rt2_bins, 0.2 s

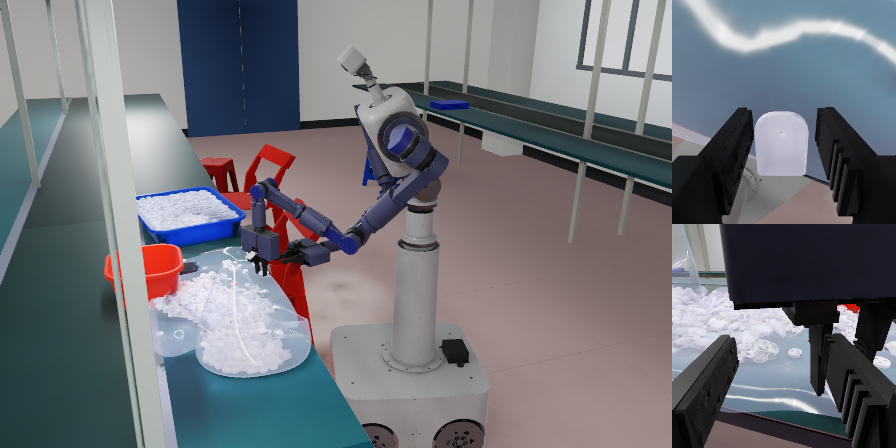R 480 212 72, 85 53 1, 53 -85 1, 36. L 554 204 26, 0 0 -100, 69 -73 0, 28. Base. Camera 431 2064 872, -7 -94 -34, -100 7 0

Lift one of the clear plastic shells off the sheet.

0 128 128 128 128 128 128 142 128 128 128 128 128 127 188 128 128 128
